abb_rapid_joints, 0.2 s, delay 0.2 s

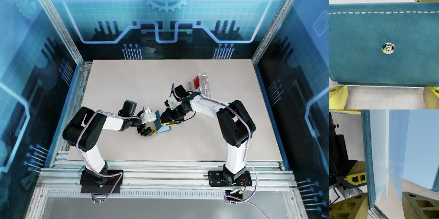R joints 35 110 71 -36 -39 24, 260 6 72, -20 64 -74, 21 -71 -67, 34. L joints -23 101 36 13 36 37, 284 76 17, 20 -73 -65, -96 -28 2, 79. Camera -159 -6 953, 50 1 -87, 1 -100 -1
T_ROB_R: MoveAbsJ [34.6,109.8,71.1,-35.9,-39.3,23.8], vmax, fine, tool0;
T_ROB_R: g_MoveTo 34.4;
T_ROB_L: MoveAbsJ [-23.5,101.0,35.6,12.5,36.4,36.9], vmax, fine, tool0;
T_ROB_L: g_MoveTo 79.1;

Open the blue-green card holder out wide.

T_ROB_R: MoveAbsJ [34.6,110.1,71.1,-36.2,-36.5,24.4], vmax, fine, tool0;
T_ROB_R: g_MoveTo 34.0;
T_ROB_L: g_MoveTo 79.6;
